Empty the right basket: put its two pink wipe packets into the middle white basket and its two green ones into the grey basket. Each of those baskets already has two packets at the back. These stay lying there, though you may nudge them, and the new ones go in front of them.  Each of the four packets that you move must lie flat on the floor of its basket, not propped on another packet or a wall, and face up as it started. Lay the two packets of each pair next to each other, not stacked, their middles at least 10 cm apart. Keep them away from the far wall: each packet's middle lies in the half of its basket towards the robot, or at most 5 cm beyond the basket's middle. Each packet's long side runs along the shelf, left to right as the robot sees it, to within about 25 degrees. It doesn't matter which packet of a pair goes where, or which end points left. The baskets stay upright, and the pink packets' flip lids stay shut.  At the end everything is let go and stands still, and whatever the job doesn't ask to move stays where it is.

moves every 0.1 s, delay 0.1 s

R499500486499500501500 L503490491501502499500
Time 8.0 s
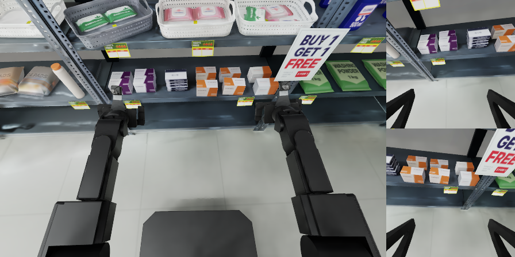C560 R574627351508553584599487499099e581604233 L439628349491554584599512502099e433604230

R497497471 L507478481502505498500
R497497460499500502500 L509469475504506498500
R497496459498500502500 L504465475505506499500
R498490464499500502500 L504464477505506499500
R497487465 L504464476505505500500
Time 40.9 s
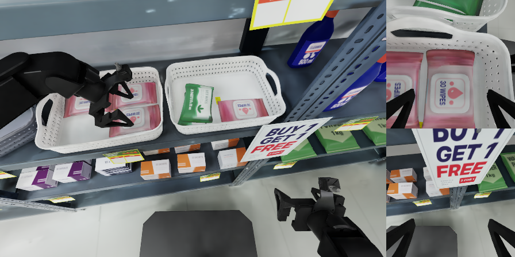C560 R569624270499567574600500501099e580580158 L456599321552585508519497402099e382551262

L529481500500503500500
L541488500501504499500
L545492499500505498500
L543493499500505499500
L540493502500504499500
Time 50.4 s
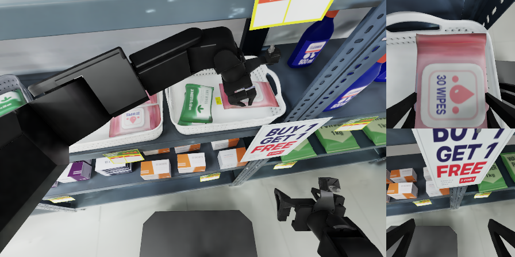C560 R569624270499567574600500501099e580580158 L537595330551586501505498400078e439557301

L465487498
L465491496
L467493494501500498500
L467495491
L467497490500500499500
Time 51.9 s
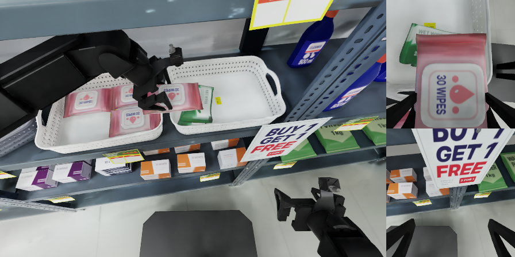C560 R569624270499567574600500501099e580580158 L483592323551586505510500400078e394550279

L466497494
L465497494
L465497495500498499500
L465497496
L465498495
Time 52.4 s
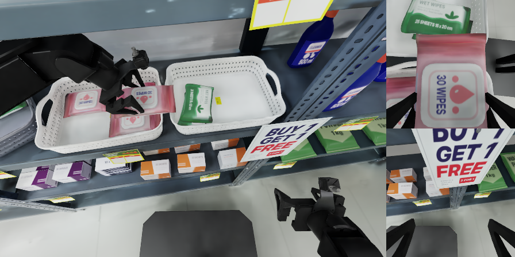C560 R569624270499567574600500501099e580580158 L466591320552585506511500401078e384545268

L464499497e485494478
L463499499500497500500e486495478
L463500500499495499500
L461500499499496500500
L460501500500497500500
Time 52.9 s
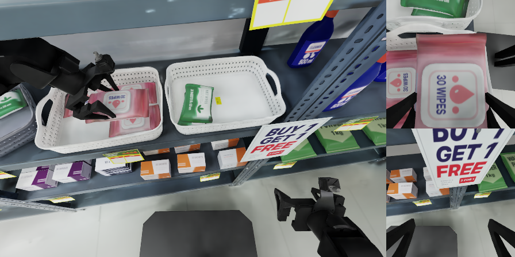C560 R569624270499567574600500501099e580580158 L449591317552585506511500401078e376541258

L461504501500497500500
L459508500500496500500
L461508500500496500500
L474505501499496500500
L479503503500497500500
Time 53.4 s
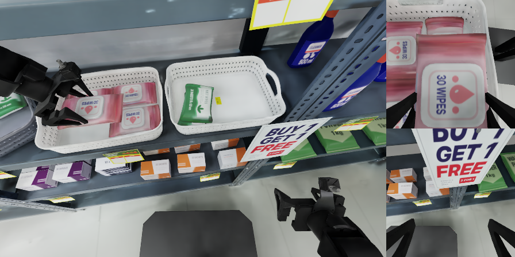C560 R569624270499567574600500501099e580580158 L432593314552585507513499401078e372537250

L482503501
L477504501500497500500
L479503502500496500500
L483502502
L487502501
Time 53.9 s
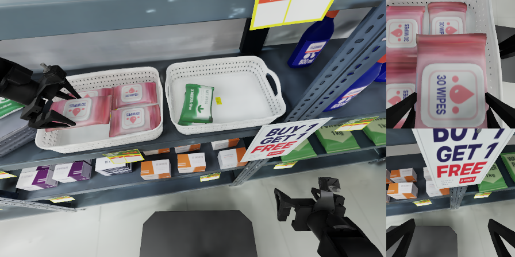C560 R569624270499567574600500501099e580580158 L424595314552585508515500401078e371536247

L488501501
L488501502
L492501502
L492501502
L491501501
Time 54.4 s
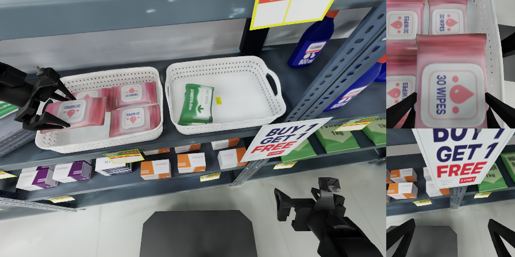C560 R569624270499567574600500501099e580580158 L421596313552585508515500401078e370536245

L490500502
L492500502
L496499502
L497500502
L497500502
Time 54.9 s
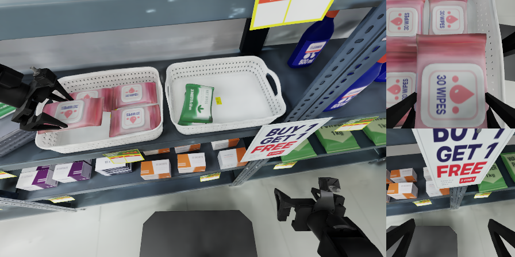C560 R569624270499567574600500501099e580580158 L419596313552585508515500401078e370536245

L497499502
L498499502
hold
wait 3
L499513502
L498525502
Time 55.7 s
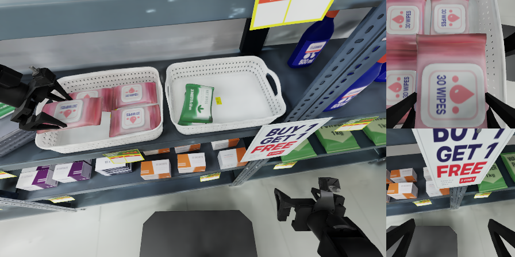C560 R569624270499567574600500501099e580580158 L418597314552585509516500401078e370537245

L502523501
L512519501498502498500
L512516502500502498500
L508520502
L509520499e504508506
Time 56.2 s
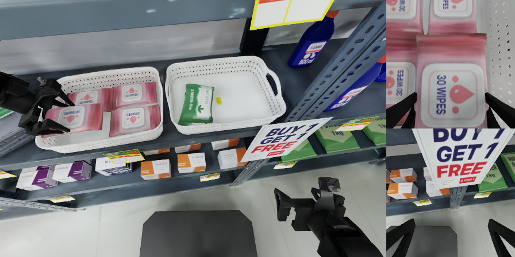C560 R569624270499567574600500501099e580580158 L415605314550586509517501401078e371541245

L510513501e503503507
L508512498
L506508503
L506508504
L509509503
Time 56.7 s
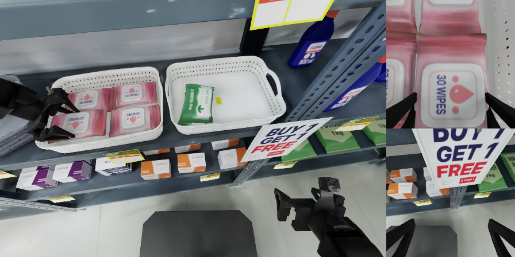C560 R569624270499567574600500501099e580580158 L415610313550586509517500401078e372542246

L511510501
L510512500
L510511500e503502507
L510507501e502500507
L507505498
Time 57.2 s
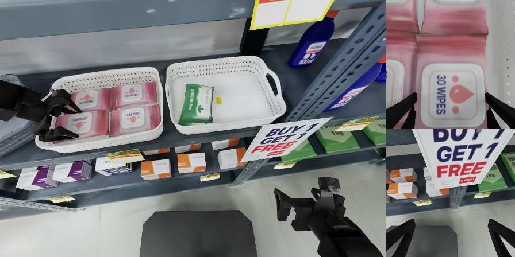C560 R569624270499567574600500501099e580580158 L416614314551585509518500402078e373543247

L506500502
L506500503
L506500503
L506500503
L505499502
L505500501
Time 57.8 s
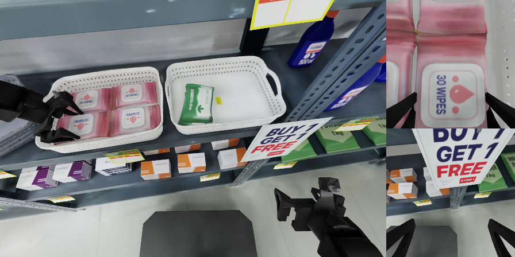C560 R569624270499567574600500501099e580580158 L416614314551586509517500401078e373543247

L504501500
L504501500
L503501500
hold
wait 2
R496487504501498500500 L501500500500500499517
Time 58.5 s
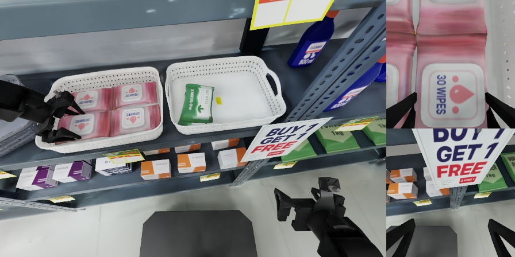C560 R569624270499567574600500501099e580580158 L417614314551585508517500401078e373543248

R491473508502497500500 L501500500500500499517
R488459513505495500500 L500500500500500500512
R491466513506496500500
R490467514506496500500 L500498500
R487467512504496501500 L500495500
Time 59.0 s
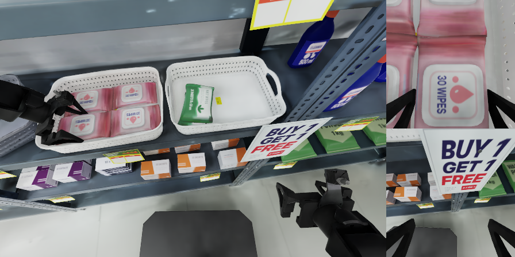C560 R566614272497566575600500505099e581581160 L417614314552585509517500401094e373543248

R485457516507494501500 L500492500
R489466513507495500500 L499494499e498490502
R489466512506496500500 L498489498e496486500
R485464512504495500500 L495481496
R481457520507495500500 L491466495501499497500
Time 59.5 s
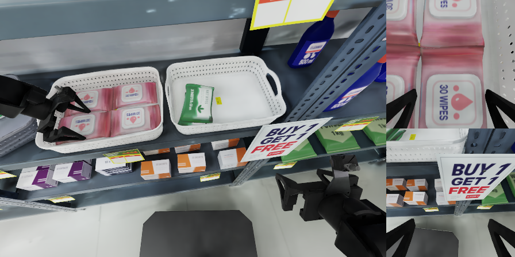C560 R561601276491564576599500511099e582586166 L420610315553584508516499401094e373541248

R479460522507496501500 L492457494502498492500
R476471524504499501500 L491465483502493493500
R473477525503500501500e463536546 L493476474502489495500
R469484528503501503500 L495492457499489498500
R471491527502503502500 L499501452498489499500
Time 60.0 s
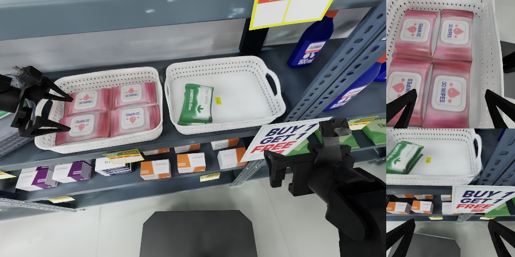C560 R552589286489562578599499515099e576599183 L419594313562576518526502403094e368531240

R469499526499502502500 L503502450498489499500
R468506527497502502500e470515540 L503501450498489499500
R469506528498503501500e477512540 L503503448497489499500
R467506528498501500500 L504504449496488499500
R467507527497502502500 L508505449496487499500
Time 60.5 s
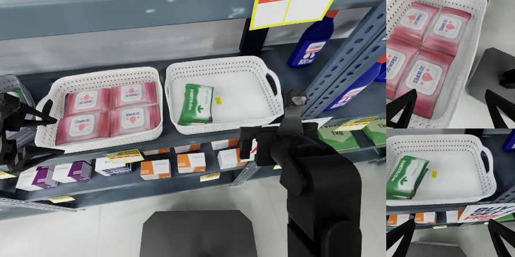C560 R538586299495562579600498507099e557608203 L419594295557573538552504415094e366510225

R468507528497503502500e478505537 L511506450497487498500
R468507527496503501500e487504539 L518509451496486497500
R467506528497501498500 L522513456496484498500
R468507528497502499500 L529515461496484497500
R466508526497502501500e483498534 L534516464496484496500
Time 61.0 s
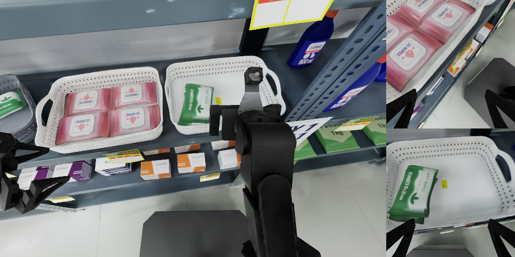C560 R525588311501565576600499500099e547609219 L422598279543571555575505435094e367501225

R468507527497502501500e492498538 L536516470497486495500
R472505526498501498500 L536514472496490494500
R481506517498501498500 L523508481497494496500
R481506513498500500500e499497522 L511504488498498498500
R485505513498501499500e506498526 L503502492
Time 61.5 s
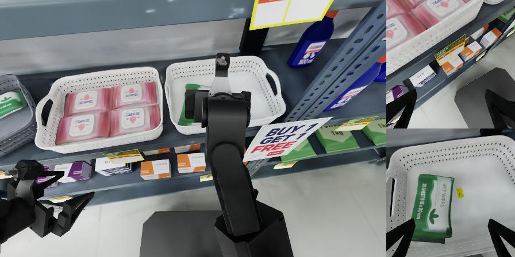C560 R513591321503568573600502495099e539608232 L433603270533571563588502452094e366515229

R486503516500499497500 L501502493
R488505511499500498500 L501502494
R490507507 L501502494
R491502506e507498517 L501502494
R493500506500500500500e511498520 L501501495
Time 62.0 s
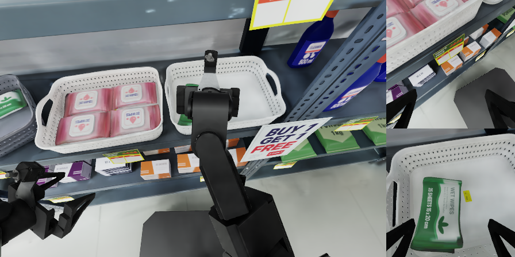C560 R509592325505569572600501493099e539607238 L433604269533571562588501452094e366516229

R494501508 L501501498
R494505506499500499500 L500501499
R492506505
R492503506e504497514
R493500505e504498513
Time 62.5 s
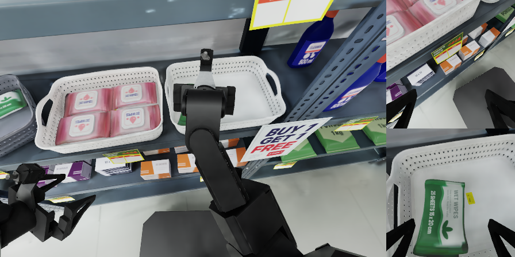C560 R507593327506570572600500492099e541606243 L434604269534571562588501452094e366516229

R496499504
R501503501
R501504501
R501504501
R501504501
R501503501
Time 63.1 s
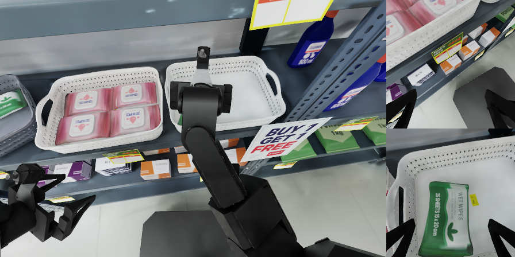C560 R505593328505569572600501493099e542605246 L434604269533571562588501452094e366516229

hold
hold
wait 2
R499506511502501500491
R498511521504501500491
R499511516502501499495
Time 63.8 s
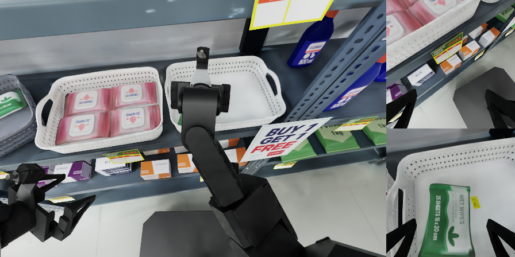C560 R504594331504567574600501493092e542605246 L434604269533571562588501452094e366516229

R501512508e513498512
R502513505501501499500e517499511
R501515505502499496500
R498516500
R497513497
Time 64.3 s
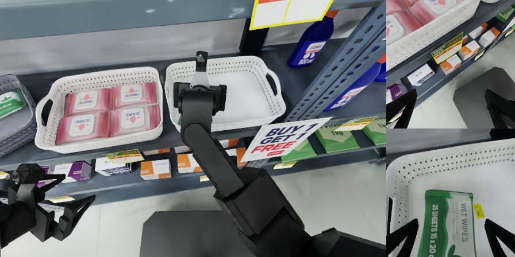C560 R505599336507565576600500491090e547605251 L434604269533571562588501452094e366516229

R498513496e511500505
R499514495e514499507
R501512498
R499506501
R498503500
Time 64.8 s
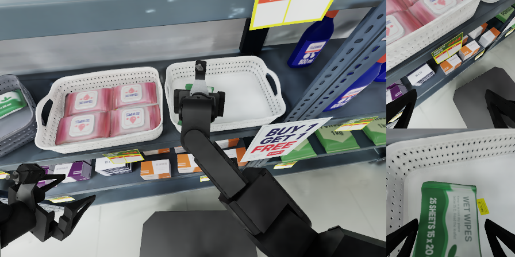C560 R505605335507566575600499492090e551604252 L434604269533571562588501452094e366516229

R498504499e507498508
R498505499e509497509
R500502502
hold
R497500499
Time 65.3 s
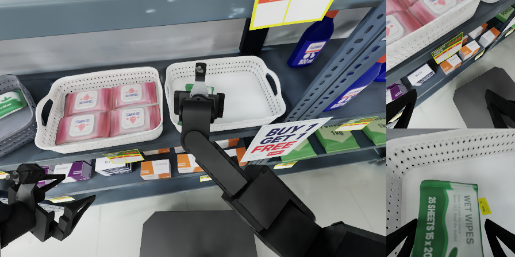C560 R505607335507566575600500491090e553604254 L434604269533571562588501452094e366516229

R498500499
hold
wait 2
R499500500500500501494
R499500500500500501494
R500501499500500500488
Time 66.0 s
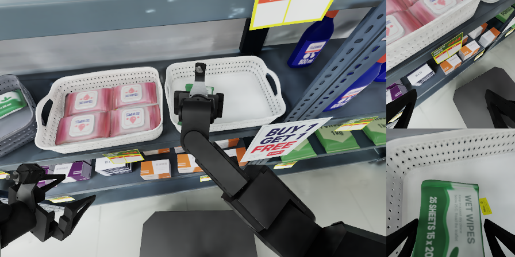C560 R505607335506566575600500492086e553604254 L434604269534571562588501452094e366516229

R500500499500500500488
R500500499500500500488
R500500500500500500488
R500500500500500500488
R500500500500500500488
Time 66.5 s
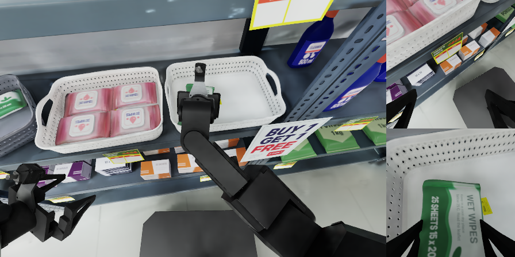C560 R504607335506566575600500492070e553604254 L434604269534571562588501452094e366516229

R500500500500500500488
R500500500500500500494
R500500500500500500494
R500494500500500500494
R500488500500500500504
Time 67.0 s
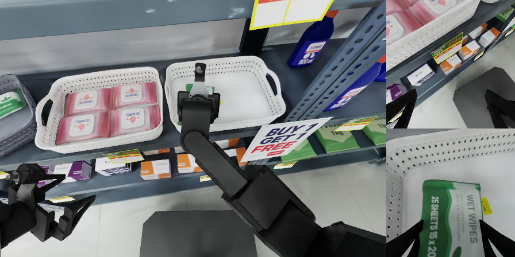C560 R505607335506566575600500492069e553604255 L434604269534571562588501452094e366516229

R500476501
R499463504
R495450522504492502500
R491444537505485503500
R500457531505491502500
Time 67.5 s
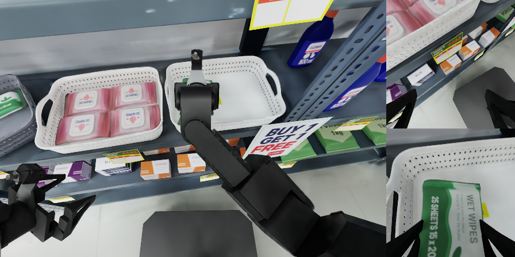C560 R501597337500569572600499501069e553601261 L434604269534571562588501452094e366516229

R510477516504499501500
R504496501
R502500499e506499502
R502500499e505499502
R502499500
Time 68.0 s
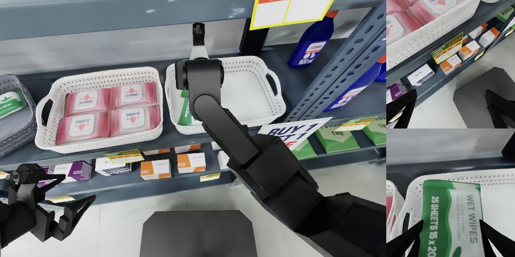C560 R503589344496567574600500505069e556597269 L434604269534571562588501452094e366516229

R501497500
R500497500
hold
hold
hold
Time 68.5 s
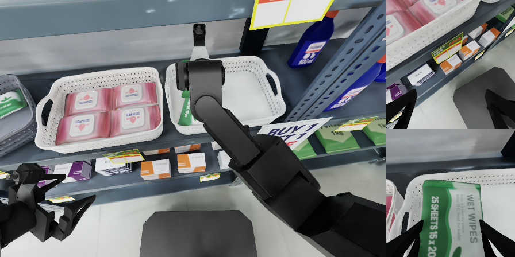C560 R503589344496566575600500505069e556597269 L434604269534571562588501452094e366516229

B500503506
B499507512
B499512516
B498515520
R499498500 B498517521
B498517521
B498517521
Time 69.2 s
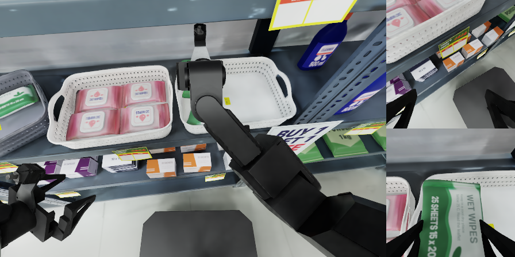C560 R502588345496566575600500506069e556596271 L433603269533571562588501452094e365515230

B498517520
B498517520
B498517520
B497518520
B497517520
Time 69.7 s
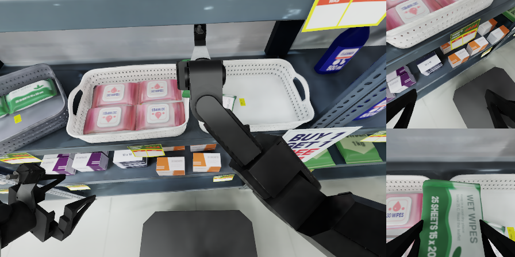C560 R503591347496566575600500506069e557598273 L434606272533571562588501452094e366518232

B497518520
B497517521
B497517521
B498517521
B498517520
